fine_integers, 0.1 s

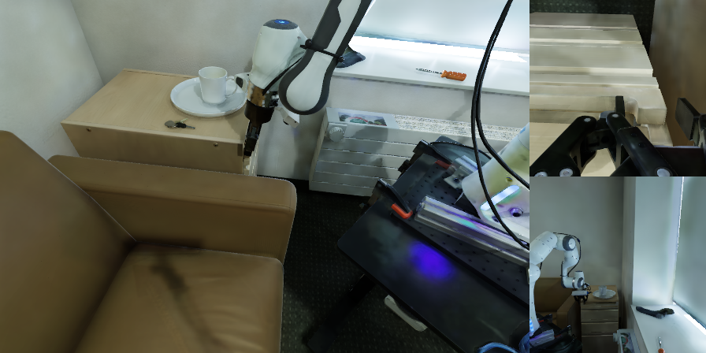R 552 227 17, 13 11 -99, -65 76 0, 52. Camera 106 624 519, 47 -50 -72, -68 -73 6
55163,22712,1749,-10371,27928,894,5218

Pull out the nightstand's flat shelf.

55062,22620,2117,-10367,27938,899,5179
